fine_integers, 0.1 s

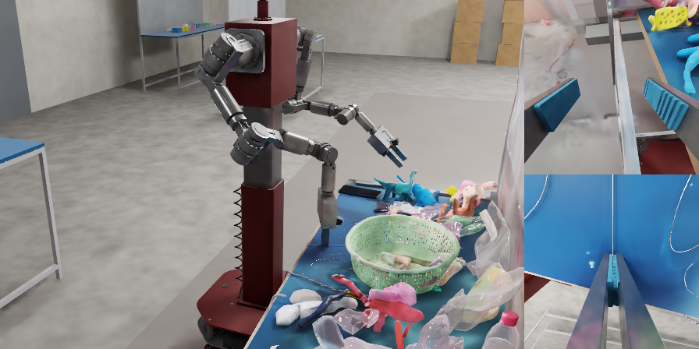R 336 -329 14, -1 -1 -100, 40 -92 0, 1. L 457 379 89, 74 2 -68, -2 -100 -5, 74. Base. Camera 778 -1919 847, -36 87 -34, 92 38 0
33615,-32912,1437,30697,6394,-176,53,45667,37898,8877,-28434,601,-12457,7400,0,0,0

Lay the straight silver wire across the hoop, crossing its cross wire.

33427,-32884,2511,30705,6361,-231,0,45661,37926,8867,-28429,585,-12429,7400,0,-2,0
